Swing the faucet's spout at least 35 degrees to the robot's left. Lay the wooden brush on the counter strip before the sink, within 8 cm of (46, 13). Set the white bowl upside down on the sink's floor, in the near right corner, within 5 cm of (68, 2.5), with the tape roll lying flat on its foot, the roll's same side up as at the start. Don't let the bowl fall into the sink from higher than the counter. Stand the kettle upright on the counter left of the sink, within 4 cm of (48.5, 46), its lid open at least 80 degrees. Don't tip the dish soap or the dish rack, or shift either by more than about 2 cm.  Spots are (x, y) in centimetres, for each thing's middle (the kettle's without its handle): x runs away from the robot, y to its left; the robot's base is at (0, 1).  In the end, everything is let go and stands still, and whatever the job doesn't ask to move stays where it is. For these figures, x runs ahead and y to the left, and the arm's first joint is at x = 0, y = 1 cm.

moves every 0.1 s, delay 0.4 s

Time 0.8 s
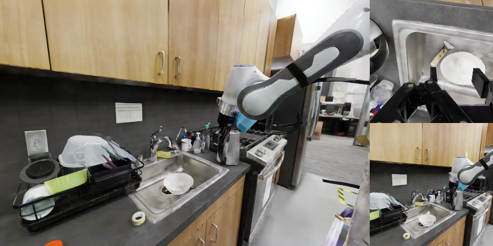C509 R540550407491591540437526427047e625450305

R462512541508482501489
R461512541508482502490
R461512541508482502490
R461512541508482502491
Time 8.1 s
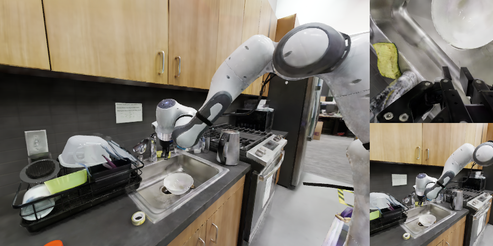C509 R477578430494586551488550414023e572469345

R517524530491527505508
R517525530491527505500
R517525530491527506507
R517525530491527506500
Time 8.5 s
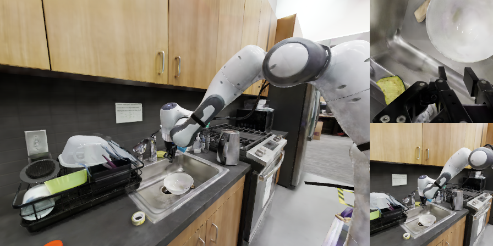C509 R484585438501590543463540416033e570473350

R518525530491527506506
R518525530490527505500
R517525530490527505505
R517525531490528505500
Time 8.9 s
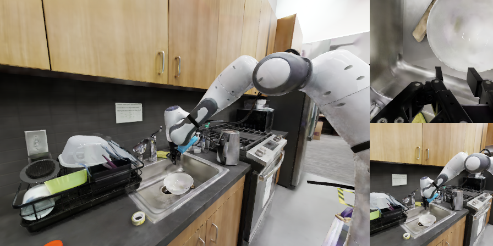C509 R491592446506594532441530425040e569479357

R517525531491528506505
R517525532491528506500
R517528532490527506505
R516529530491526505500
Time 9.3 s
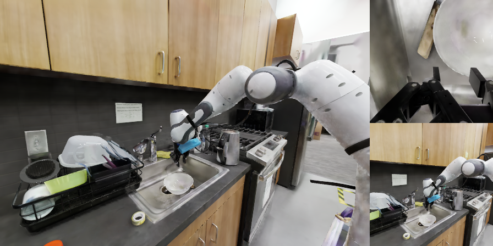C509 R497600454508598520422519441046e569485364

R511524524493520504500
R506524517495514502500
R501523511497510501500
R500522508498507501500
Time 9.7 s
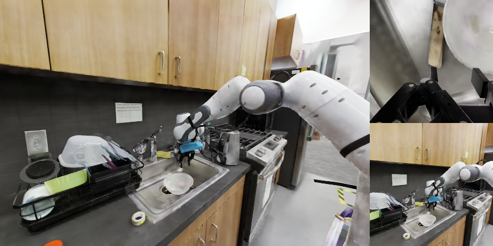C509 R503607462506599508408509462051e569493372

R500519507499506500500
R502516507499505500500
R502513507499505501500
R503511507499505501500
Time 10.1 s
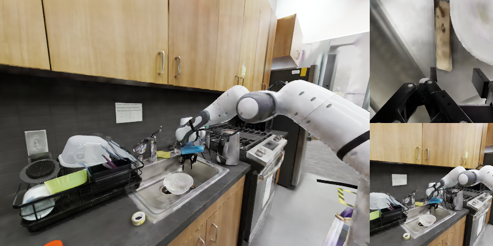C509 R506615466504600503404505473052e570501377

R503510507499505501500
R503509507499505501500
R502509507500504501500
R502507506500504500500
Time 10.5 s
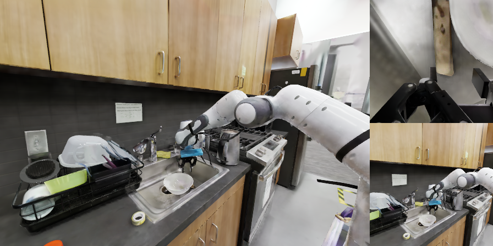C509 R506620467504600502403505475052e569505378

R502504505500504500500
R501502505500503500500
R501501505500503500500
R502500505500503500500
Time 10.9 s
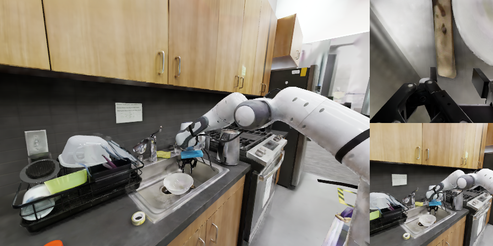C509 R506622467504600501403504477052e570507379

R502500504500503500500
R503501503
R502501502
hold
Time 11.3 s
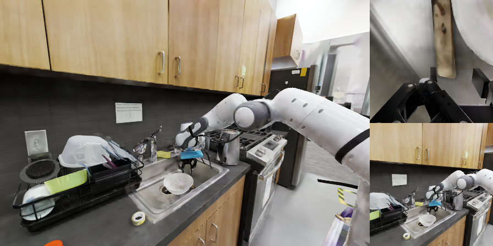C509 R506623468504600501403504477052e570508379

hold
hold
hold
hold
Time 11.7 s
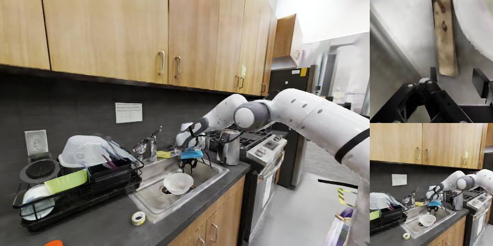C509 R506623469503600501402504480052e570509380

hold
R503512500
R504524500
R504533500
R502536502
R499528505
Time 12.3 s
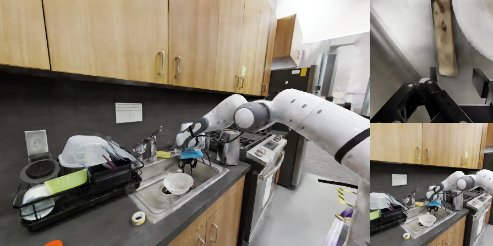C509 R506623469503600500402503480052e570510380

R497519507503500501500
R496509508503500502460
R496503508503500502460
R497501507503499502460
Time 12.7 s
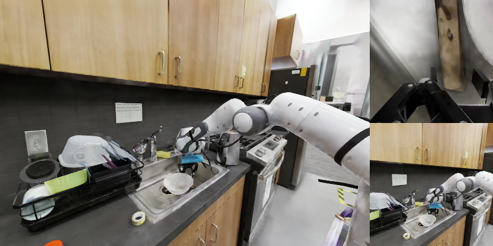C509 R508632467505600498402505480052e569514381

R497500506503499501460
R497501505503499501465
R498501504502499501466
R499502503501500501466
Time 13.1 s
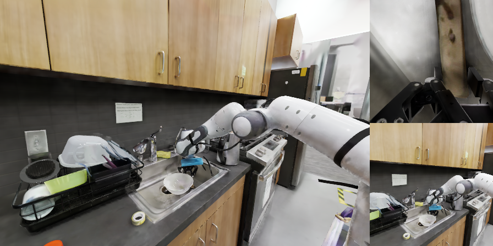C509 R508635467505600498402505480037e569517382

R500501501
hold
hold
hold
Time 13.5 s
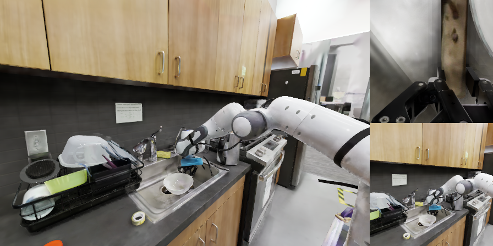C509 R507635468504600500402504480033e569517382

R500495499500492500490
R500488498500484500490
R500480498500477500490
R502472498499474500490
R503463496499473499490
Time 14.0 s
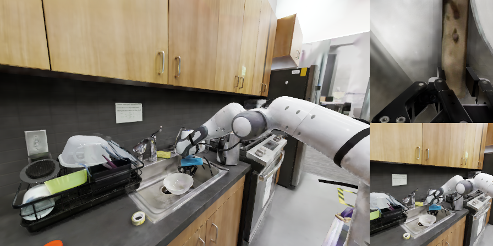C509 R507635469504600501402504479033e569517382

R505458494499472499490
R508454489498472498490
R510450486497472498490
R512445481496472498490
